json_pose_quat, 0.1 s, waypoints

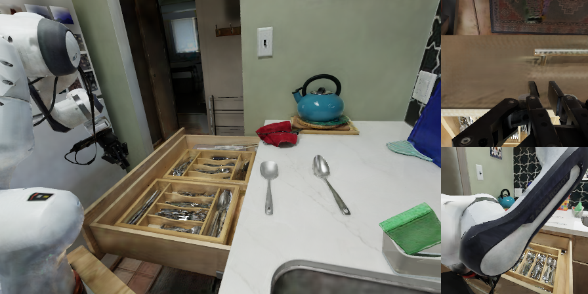R 414 388 -43, 12 -38 -92, 94 33 -1, 19. Camera 6 -451 398, 72 55 -43, 57 -82 -8
{"arm": {"position": [0.414, 0.388, -0.043], "rotation": [0.163, 0.566, 0.798, -0.124], "gripper": 0.019}}

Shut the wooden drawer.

{"arm": {"position": [0.432, 0.390, -0.082], "rotation": [0.176, 0.565, 0.796, -0.126]}}
